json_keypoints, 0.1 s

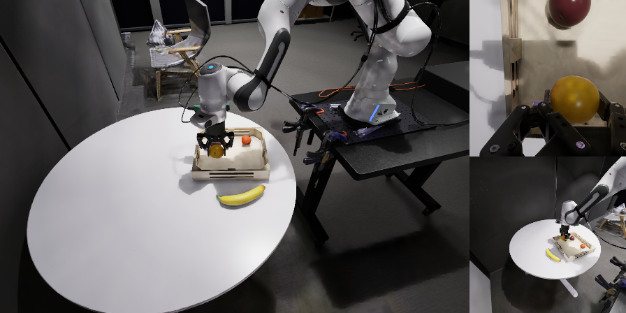R 669 33 70, 1 1 -100, -98 19 0, 56. Camera 774 725 701, -18 -71 -68, -97 25 0
{"arm": {"points": [668.0, 32.3, 189.8, 706.0, 26.2, 69.9, 631.4, 40.7, 69.7]}}

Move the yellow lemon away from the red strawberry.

{"arm": {"points": [684.8, 35.6, 154.8, 702.0, 31.9, 34.7, 666.5, 39.8, 34.9]}}
